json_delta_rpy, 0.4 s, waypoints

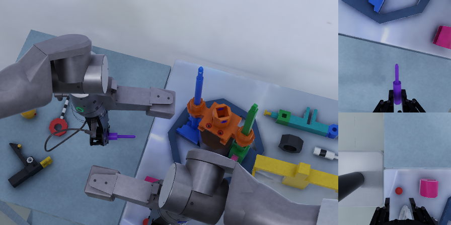R 304 65 60, -1 27 -96, 100 1 -1, 35. L 437 204 53, -2 -5 -100, -96 -26 3, 13. Camera 104 -29 1031, 39 12 -91, 29 -96 0

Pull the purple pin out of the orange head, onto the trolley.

{"right": {"position": {"x": 0.9, "y": -0.5, "z": 0.5}, "rotation": {"roll": 0.0, "pitch": -0.1, "yaw": -0.2}, "grip": 0.52}, "left": {"position": {"x": -1.8, "y": 1.2, "z": -21.8}, "rotation": {"roll": 2.6, "pitch": -0.7, "yaw": -7.7}, "grip": 0.00}}
